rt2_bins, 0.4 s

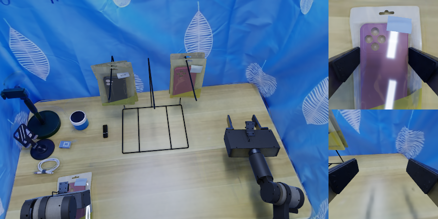R 575 -287 104, 97 0 -26, 0 -100 0, 85. L 328 311 16, 38 5 -92, 14 -99 0, 77. Camera 78 4 867, 58 -1 -81, -1 -100 0

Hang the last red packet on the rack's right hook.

0 128 128 128 128 128 128 0 128 128 137 128 128 128 52
